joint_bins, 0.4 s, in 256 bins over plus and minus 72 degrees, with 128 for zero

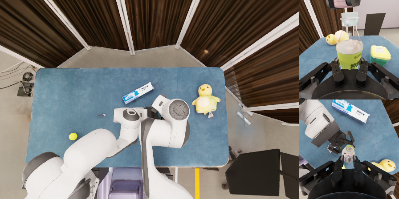R joints -23 -10 24 -138 5 129 -106, 470 -241 238, 1 0 -100, 85 -53 1, 26. L joints -25 34 -12 -117 -115 135 112, 467 -247 99, 10 -91 -39, -100 -9 -4, 55. Camera 435 -140 1048, 13 0 -99, 7 -100 1

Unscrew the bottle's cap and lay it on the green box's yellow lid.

129 128 127 128 128 128 128 1 128 128 128 128 128 128 128 46
